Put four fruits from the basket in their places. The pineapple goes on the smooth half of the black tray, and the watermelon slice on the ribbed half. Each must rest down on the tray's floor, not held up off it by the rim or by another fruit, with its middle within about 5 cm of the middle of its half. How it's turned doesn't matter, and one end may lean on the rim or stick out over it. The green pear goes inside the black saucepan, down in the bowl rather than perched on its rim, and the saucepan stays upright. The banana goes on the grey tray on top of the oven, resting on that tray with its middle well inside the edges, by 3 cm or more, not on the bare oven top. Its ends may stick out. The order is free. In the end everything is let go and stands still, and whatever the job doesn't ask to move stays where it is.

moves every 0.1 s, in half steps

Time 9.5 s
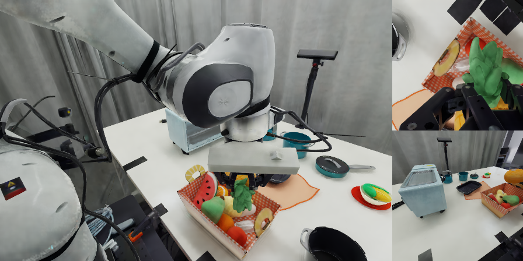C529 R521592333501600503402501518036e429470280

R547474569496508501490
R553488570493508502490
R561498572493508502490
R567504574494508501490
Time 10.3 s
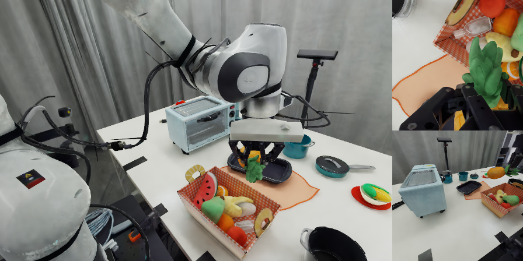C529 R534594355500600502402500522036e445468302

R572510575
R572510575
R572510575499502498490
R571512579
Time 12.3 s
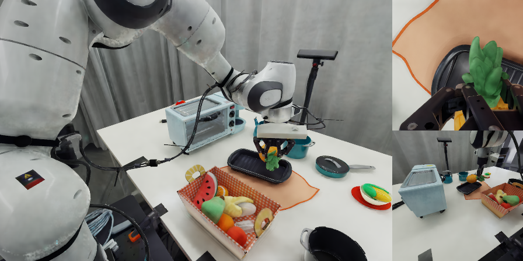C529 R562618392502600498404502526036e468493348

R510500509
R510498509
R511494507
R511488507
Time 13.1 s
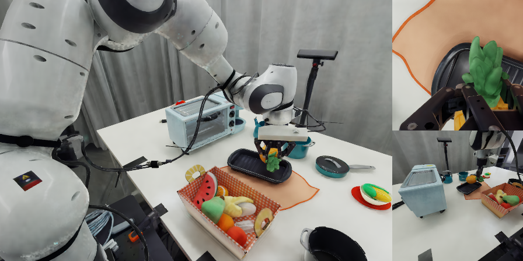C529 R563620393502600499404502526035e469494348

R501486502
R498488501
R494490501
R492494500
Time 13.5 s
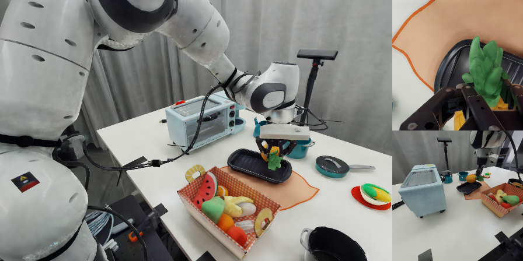C529 R564619394502600501404502527035e470494347

R493496496
R493500494
R492502492
R494502492
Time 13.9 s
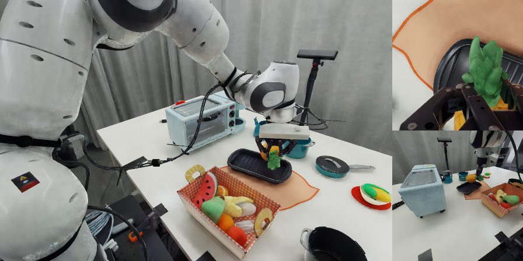C529 R563619394502600501404501527035e470493347

R495500495
hold
hold
hold
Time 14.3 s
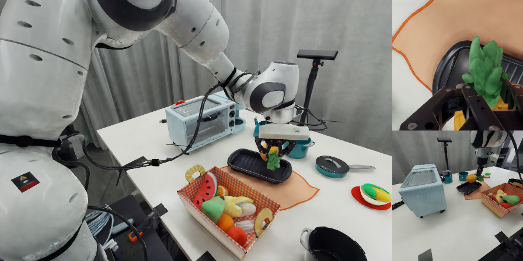C529 R563618393501600501404501527035e469493347

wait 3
R502518499
R502530499
R504538499
R508542500500498500490
R514542501
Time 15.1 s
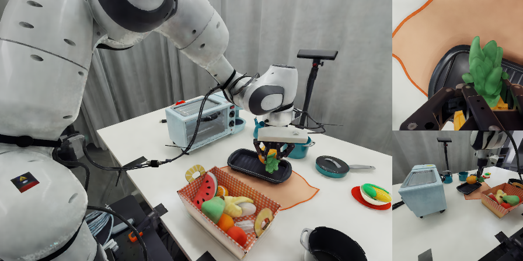C529 R561621392500600500403500526035e470494347

R517540504
R517536506
R517536508
R516534510
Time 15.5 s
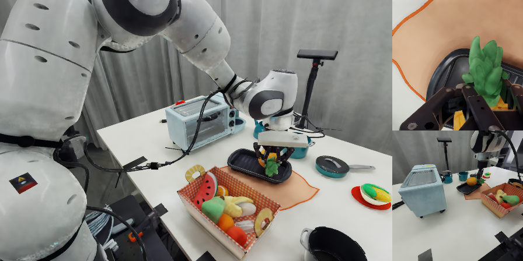C529 R561625392500600500403500525035e471495348

R518530511
R518526511
R518522511501500496535
R518520511503500497535
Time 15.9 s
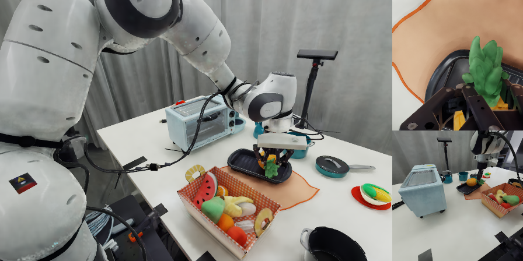C529 R561626392500600500403500525039e471496348

R518518511503502497535
R519516509503502497527
R517516508501502496517
R517518508500502498507
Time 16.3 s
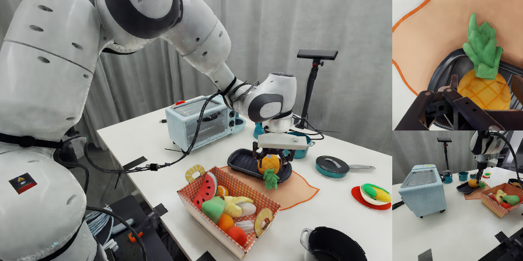C529 R562627392501600500403501525070e472496348

R515516508
R513512507
R511506505
R507502504
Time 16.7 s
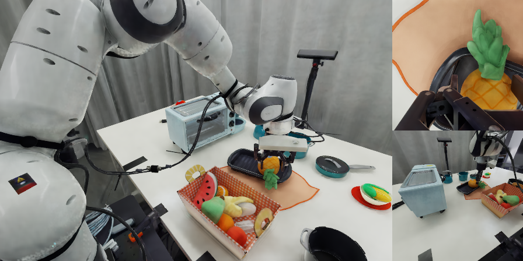C529 R563629393501600500403501526070e473498350

R503498503
hold
R496496499
R496498499
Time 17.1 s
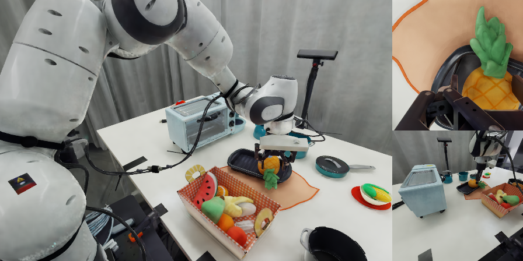C529 R564629393502600500403501526070e473498349

R494498499
R494498499
R495498497
R495498497
R497498497
R495466497
R497434497
R491396494
R487366487
R470358472498508501511
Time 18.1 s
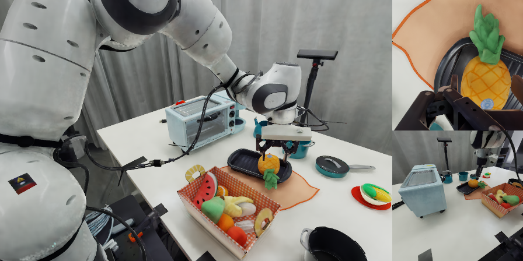C529 R565617394501600503403501525071e470493346

R449362457496516501511
R425394443496526501509
R409424433494530501500
R407450434496530501500
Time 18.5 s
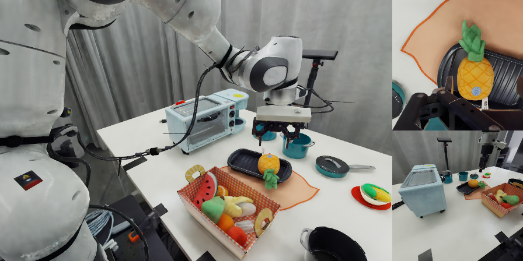C529 R559601389501600502406500534081e463483337

R403470431496530501500
R404482429496528501500
R411488433496526499500
R411494433499524498500
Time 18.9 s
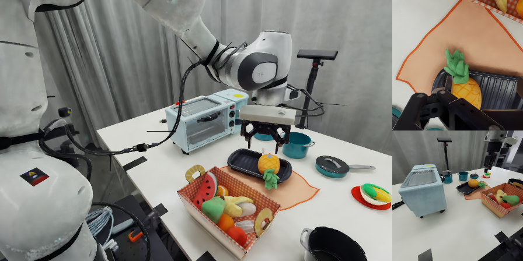C529 R547598380499600500411499545081e456476328

R411496433501524496500
R415498436501520496500
R412500438501522496500
R412502438501522496500
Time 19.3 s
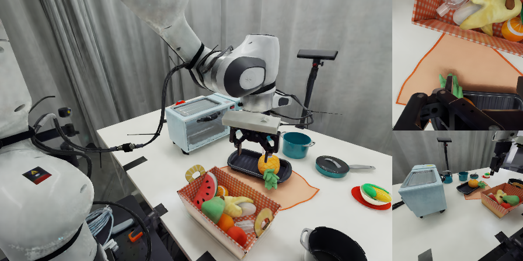C529 R536599371499600498415500553081e450471318

R417504443503522495500
R415506442503522495500
R413506442505524495500
R417506443505524497500
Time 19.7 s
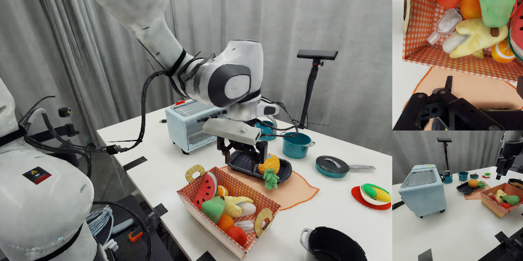C529 R525601363499600498421501561081e445469307

R418504441505524497500
R425504445505522497500
R432502451503522495500
R441502461503518495500
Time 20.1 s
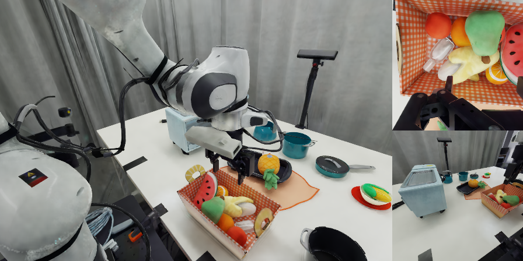C529 R515602355498600498427500568081e440468296

R452500470503516495500
R459500474503514495500
R468500478503512495500
R474500481503512495500
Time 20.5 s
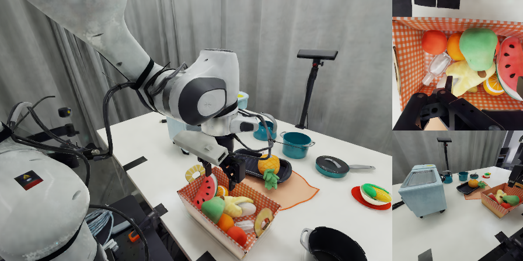C529 R509603351498600499430500572081e436468290

R477500484503510495500
R479500485503510495500
R481502485501510494500
R481502485501510496500
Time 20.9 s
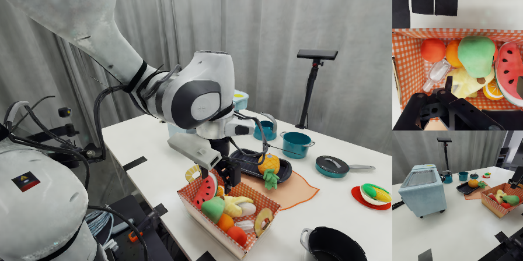C529 R507603349498600499432499574081e434468287

R484500488501508496500
R490500491501506496500
R495498495501506494500
R497498495501506494500
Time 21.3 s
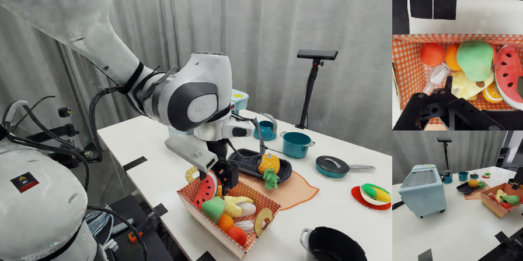C529 R505603348498600499433499574081e433469286

R497500497501504496500
R499500498501504496500
hold
hold
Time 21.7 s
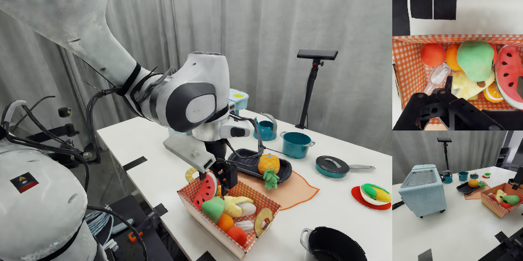C529 R505603348500600500434500575081e432469285

hold
hold
hold
hold
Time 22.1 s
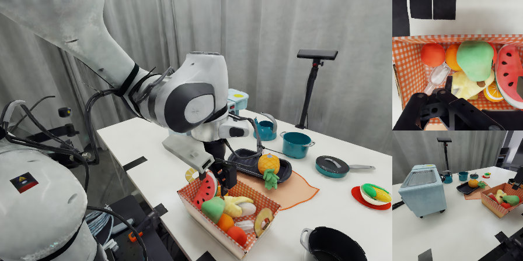C529 R505603348500600500435500576081e432469285

hold
R499530494500492500500
R497560487500484500500
R495566486498482500500
R495582486498482501500
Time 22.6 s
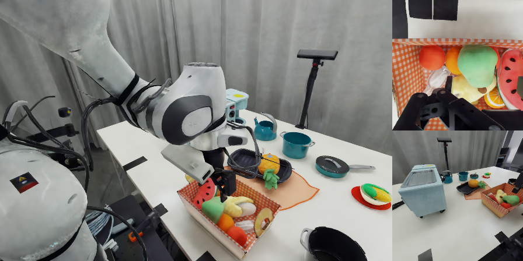C529 R504609346501600501432500573081e434468287

R500584492495484503500
R503576495495486503500
R504572499495488503500
R506564501497492503500
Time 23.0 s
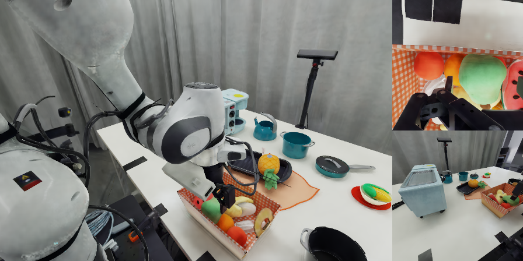C529 R503618345501600501429500570081e440468295

R505558503497494503500
R506550501496494501500
R508542500496494501500
R508536500496496501500
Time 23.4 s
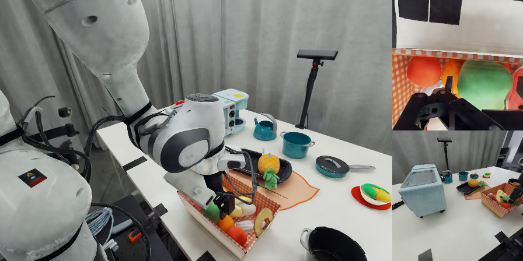C529 R503624345501600501428500570081e445468303

R508532502
R510530502
R510530502
R510526500498494501500
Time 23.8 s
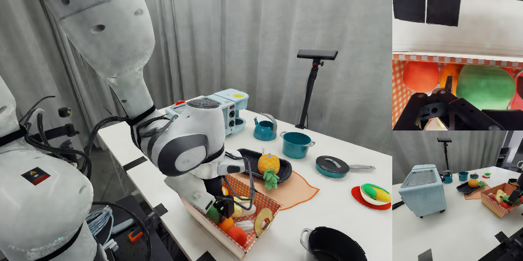C529 R502627345500600501429499570081e447469308

R512522501498494500500
R512516501496494499460
R512512503496494499460
R512510503496496501460
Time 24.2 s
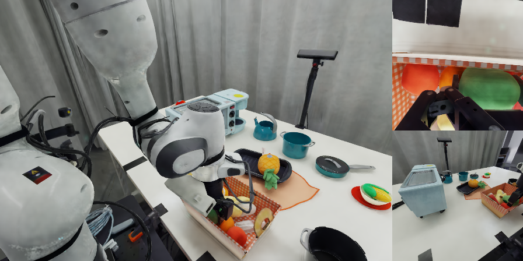C529 R503628345500600501428500570063e448469310

R512508503498496500460
R512508503498496501460
R510508500496496501460
R510508500496496499460
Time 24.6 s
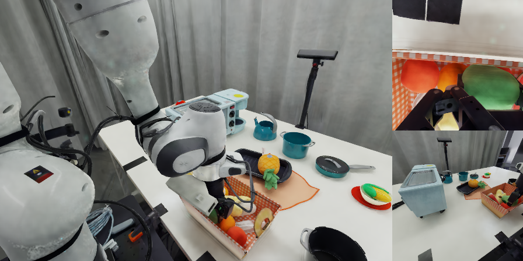C529 R503629346500600501427500569057e448470311

R506508499496498499460
R505506497
R503506497
R503504497
R503506497
R503506495
R503506495
R503506495
R503506495
R503506495
R503506495
R503482495
